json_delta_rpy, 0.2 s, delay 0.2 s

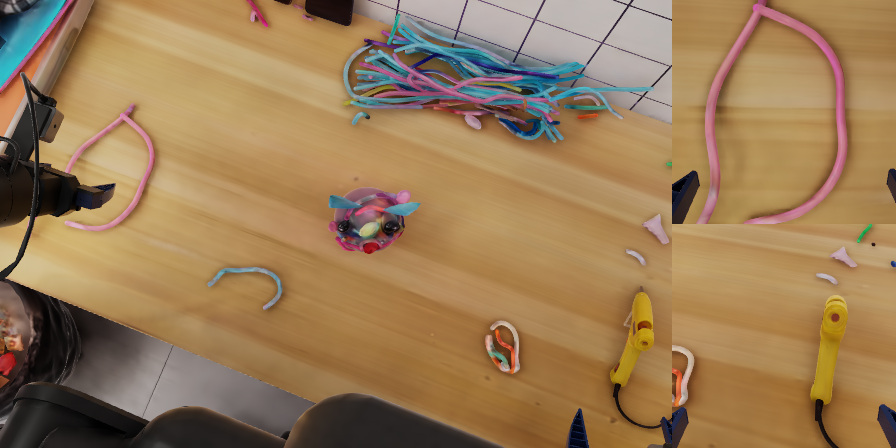R 243 -317 141, 78 22 -58, 26 -96 -1, 102. L 297 485 103, 44 -11 -89, 3 -99 14, 102. Camera 122 25 1164, 23 9 -97, 36 -93 0

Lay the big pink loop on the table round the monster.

{"left": {"position": {"x": 0.6, "y": 13.6, "z": -4.2}, "rotation": {"roll": 2.3, "pitch": 1.7, "yaw": 2.6}}}
